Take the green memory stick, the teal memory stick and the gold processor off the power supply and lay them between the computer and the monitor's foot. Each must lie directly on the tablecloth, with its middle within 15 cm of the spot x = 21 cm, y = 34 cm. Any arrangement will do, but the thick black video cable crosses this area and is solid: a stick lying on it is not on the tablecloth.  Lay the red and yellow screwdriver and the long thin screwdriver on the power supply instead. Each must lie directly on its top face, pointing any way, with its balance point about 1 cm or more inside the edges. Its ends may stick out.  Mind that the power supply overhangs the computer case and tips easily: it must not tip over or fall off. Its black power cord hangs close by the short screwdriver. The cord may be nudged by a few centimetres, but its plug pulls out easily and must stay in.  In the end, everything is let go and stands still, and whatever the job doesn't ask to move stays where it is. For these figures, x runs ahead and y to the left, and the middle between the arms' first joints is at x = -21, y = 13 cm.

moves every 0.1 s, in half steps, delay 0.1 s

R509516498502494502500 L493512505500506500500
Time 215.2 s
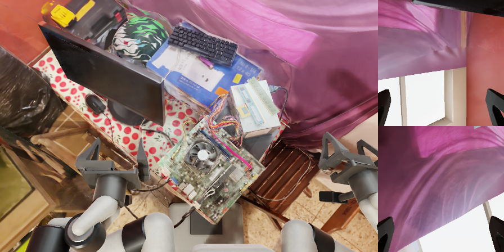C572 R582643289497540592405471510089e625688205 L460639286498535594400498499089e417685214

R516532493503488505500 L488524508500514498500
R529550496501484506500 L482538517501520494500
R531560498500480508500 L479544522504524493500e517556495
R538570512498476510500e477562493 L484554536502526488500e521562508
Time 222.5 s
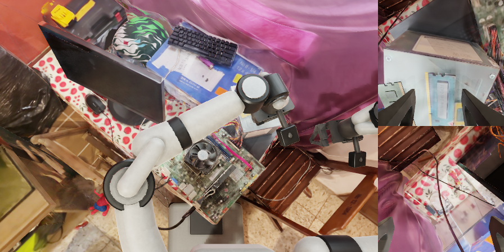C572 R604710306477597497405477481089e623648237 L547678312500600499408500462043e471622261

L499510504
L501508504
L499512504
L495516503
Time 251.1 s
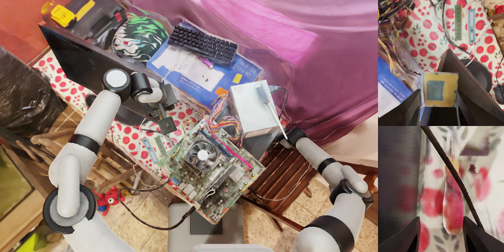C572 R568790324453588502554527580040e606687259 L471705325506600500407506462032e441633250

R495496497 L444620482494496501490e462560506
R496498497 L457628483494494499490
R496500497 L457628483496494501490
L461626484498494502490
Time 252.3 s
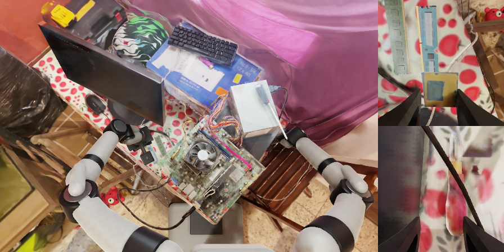C572 R567790324452588501553528580040e606687259 L446778316500600499411500454032e432669255

L485588483502498500490e501568496
L488578481
L491570484
L503548496
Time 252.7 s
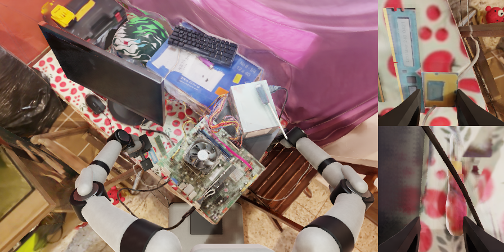C572 R567790324452588501553528580040e606687259 L443794313500600500412500452032e434680256

L508534500
L506518501
L500506500
hold
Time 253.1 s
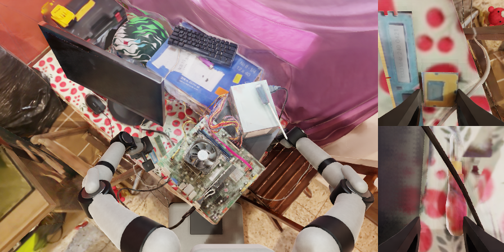C572 R567790324452588501553528580040e606687259 L444798314500600500412500453032e436684257

hold
hold
hold
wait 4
L500500500500500502514
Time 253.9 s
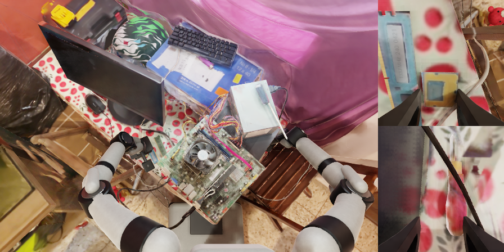C572 R567790324452588501553528580040e606687259 L444798314500600501412500453032e436684257

L500500500500500500507
hold
hold
hold
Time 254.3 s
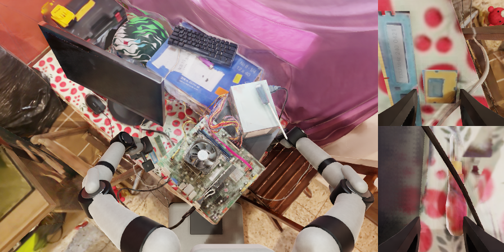C572 R567790324452588501553528580040e606687259 L444798314500600501412500453039e436684257

hold
R497506504500498498500 L498484500500498502500
R494514507503496496500 L494466499
R493524513508496493500 L498446498502498502506
R492526517510496492500 L495430503504498503506
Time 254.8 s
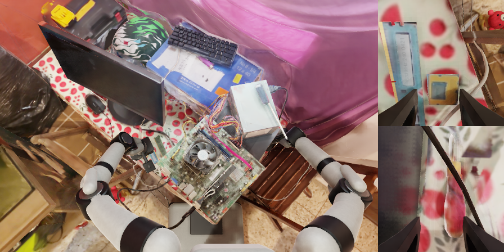C572 R567791325454589502552525581040e605688260 L445794312501600500412500452040e433680255

R499528512510498492500 L510418500502498500520
R507528506512500492500 L521414496502498502517
R514524501509500494500 L527416496502498502509
R511518496 L527420496e476454468
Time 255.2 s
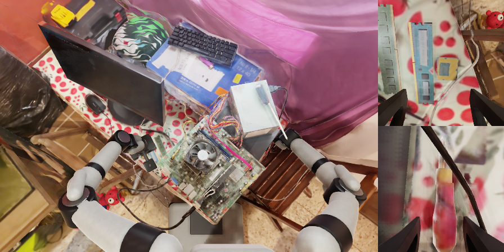C572 R566796326458590507552517584040e603690260 L450778311501600500413501451059e429670251

R508510500502500498470 L520434494500496502500e479466471
R508506502500502498470 L516446491
R505502503500502498483 L511462486
R507502504500500498488 L513468488
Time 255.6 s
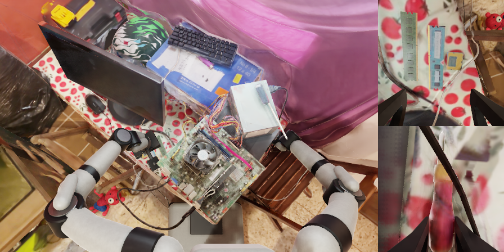C572 R567797326458590507552517584023e603691260 L455767309501600500413500450059e426663247

R507502504502500498488 L506478499
R509502504502502498488 L500490498
R502492498494502501490 L497498495
R499484494487504503490 L499498496
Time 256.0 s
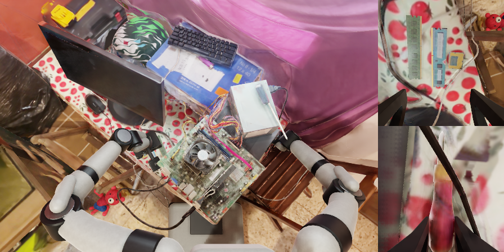C572 R567797326458591507552518584023e604690260 L455765309500600501413501450059e425661246

R497468487483504505490 L501498496
R494454489485504505490 L501498496
R504438493485504503490
R510434490483506503490
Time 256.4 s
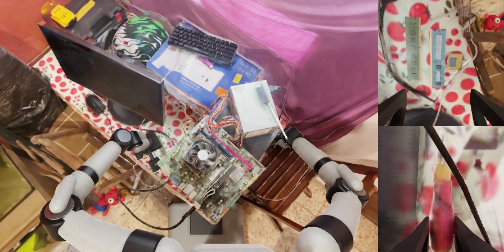C572 R567790322456590497555529578022e606686260 L455765309500600500413500450059e425661246

R525436479485506501490e532460482
R535436471488502499490e538458475
R540438465490500500490
R542440466494500501490
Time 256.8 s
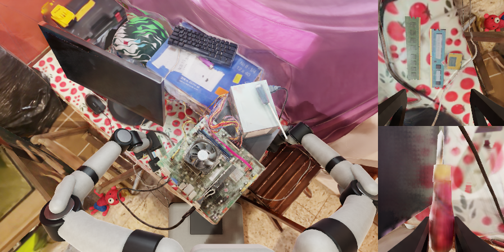C572 R574779316456589489557537574022e611678257 L455764309500600500413500450059e425661246

R534434472496496499490
R534430476496494499490
R525426489500494500490
R524428495502494498490
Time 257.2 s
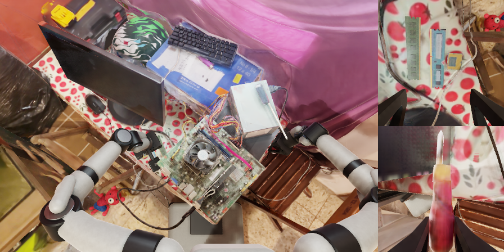C572 R581766312458590486555537575022e616668252 L455764309500600500414500450059e425661246

R517438495
R515442497500494500490
R513450499
R510456500502494498490e510482482
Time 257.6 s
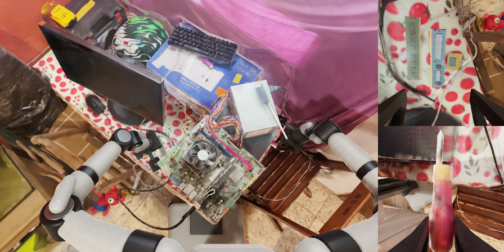C572 R584756311458590485553537576022e618661248 L455764309500600500413500450059e425661246

R504474499e509494488
R498488500
R497502493
R495502493
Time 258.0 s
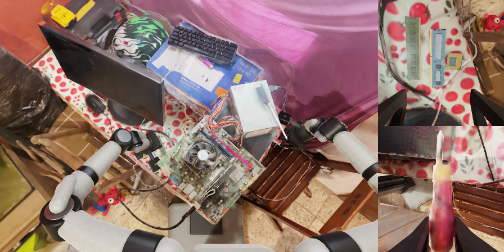C572 R586752312460591487552535578022e619659247 L455764309500600500414500450059e425661246

R495498495
R495498495
R496500497
hold
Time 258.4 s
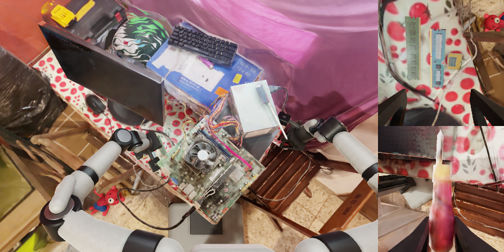C572 R585752312459590486552535578022e619659246 L455764309500600500414500450059e425661246

hold
R502484500
R508466502500498502490
R512448502502496502490
R516432510506496501490
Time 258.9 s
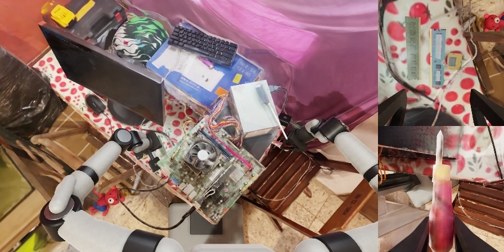C572 R586748310458589483550538578022e620656245 L455764309500600500414500450059e425661246

R518414512508494500490
R518404510510494502490
R516386512512492502490
R514376511512492502490
